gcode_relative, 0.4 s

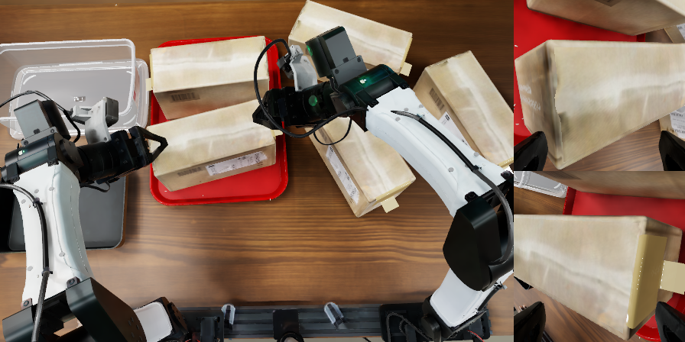R 372 42 187, 14 67 -73, 27 -74 -62, 72. L 315 270 191, 43 -53 -73, 8 -78 62, 72. Camera 34 67 920, 30 1 -95, -4 -100 -2

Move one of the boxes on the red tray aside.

T1 G91 G1 X8.6 Y6.1 Z-43.7 A-0.1 B-0.3 C-0.6 S71.2
T2 G91 G1 X10.5 Y1.6 Z-45.6 A0.4 B0.3 C-0.1 S71.4
